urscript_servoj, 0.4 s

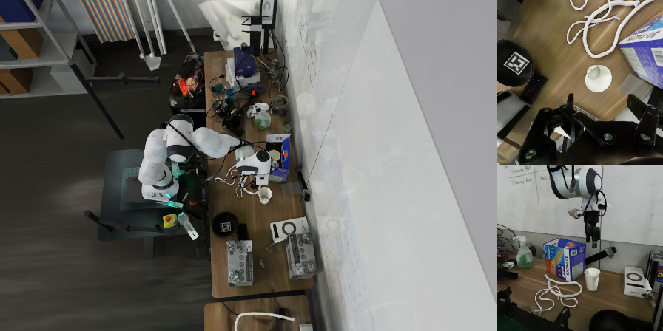R joints -13 20 9 -125 -6 146 49, 559 -39 287, 0 0 -100, 76 65 0, 87. Camera 450 -806 2053, 2 45 -89, 100 -7 -1
servoj([-0.2265, 0.3524, 0.1535, -2.1809, -0.1040, 2.5409, 0.8588])
rq_move(2)

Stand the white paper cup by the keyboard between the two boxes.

servoj([-0.2249, 0.3586, 0.1524, -2.1732, -0.1058, 2.5428, 0.8625])
rq_move(0)
